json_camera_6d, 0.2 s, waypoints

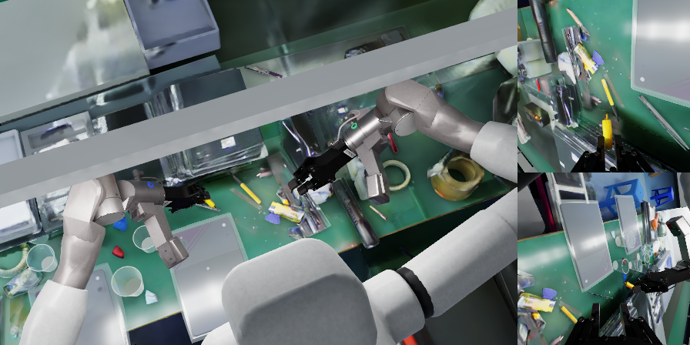R 83 29 1212, -73 59 35, -62 -34 -71, 25. L -121 55 1268, 60 5 80, -72 48 50, 11. Camera 1329, 0 -40 -92
{"right": {"position": [0.083, 0.029, 1.212], "rotation": [0.294, 0.735, -0.610, -0.618, -0.341, -0.708], "gripper": 0.025}, "left": {"position": [-0.121, 0.055, 1.268], "rotation": [0.363, 0.874, -0.323, -0.716, 0.483, 0.503], "gripper": 0.011}}

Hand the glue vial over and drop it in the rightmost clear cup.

{"right": {"position": [0.083, 0.029, 1.212], "rotation": [0.294, 0.736, -0.610, -0.619, -0.340, -0.708], "gripper": 0.026}, "left": {"position": [-0.163, 0.080, 1.274], "rotation": [0.357, 0.918, -0.174, -0.842, 0.397, 0.366], "gripper": 0.000}}
